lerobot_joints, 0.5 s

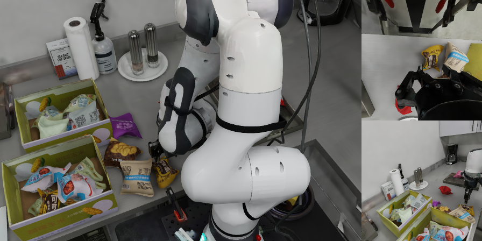R joints -19 25 12 -158 -31 184 21, 358 42 90, 2 13 -99, -3 99 13, 65. Camera -301 267 1103, 59 -25 -76, -40 -92 -1
{"j1.pos": -19.4, "j2.pos": 24.8, "j3.pos": 11.9, "j4.pos": -158.0, "j5.pos": -31.4, "j6.pos": 183.7, "j7.pos": 21.2, "grip.pos": 74}

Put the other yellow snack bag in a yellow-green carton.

{"j1.pos": -15.6, "j2.pos": 29.5, "j3.pos": 8.4, "j4.pos": -155.9, "j5.pos": -31.1, "j6.pos": 186.6, "j7.pos": 21.5, "grip.pos": 75}
